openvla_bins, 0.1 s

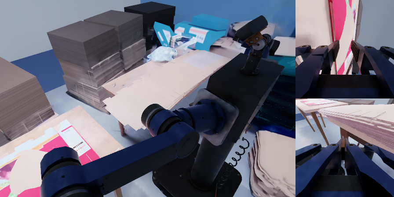R 322 48 1254, -87 39 32, -1 -65 76, 0. L -418 423 763, -64 -13 76, -27 -88 -38, 28. Camera 887, 0 -76 -65

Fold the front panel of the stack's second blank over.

128 128 128 128 128 128 0 131 127 124 130 128 129 101
